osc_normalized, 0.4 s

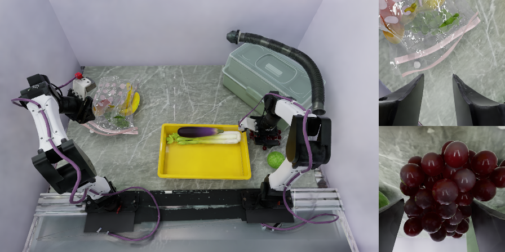R 264 -347 36, -2 8 -100, 100 -2 -3, 87. L 289 381 207, 51 -41 -76, -62 -79 1, 39. Camera -206 22 942, 51 -2 -86, -2 -100 1

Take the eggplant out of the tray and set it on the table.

[0.008, 0.050, 0.425, 0.005, -0.019, 0.000, -0.40, 0.000, 0.000, 0.000, 0.000, 0.000, 0.000, 0.09]
